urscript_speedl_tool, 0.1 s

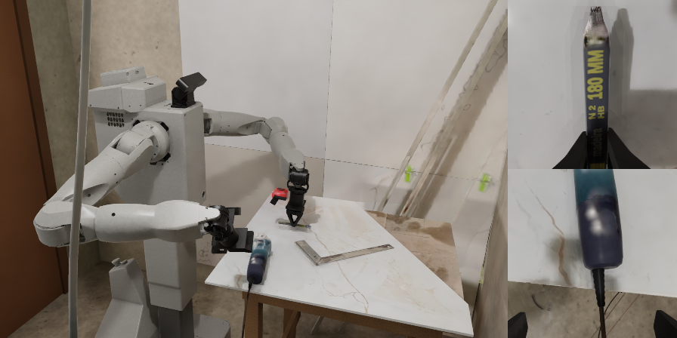R -49 717 1235, 25 77 58, 96 -14 -23, 80. L 164 847 1672, -7 100 3, 29 -1 96, 12. Base. Camera 893, 0 34 94, 100 0 0

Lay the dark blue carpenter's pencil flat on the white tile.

speedl(in_tool([0.000, 0.000, 0.000, 0.00, 0.00, 0.00]), a=5) # right
rq_move(25) # right
speedl(in_tool([0.007, 0.006, 0.044, -0.01, 0.03, 0.06]), a=5) # left
rq_move(255) # left
set_base([0.000, 0.000, 0.00])
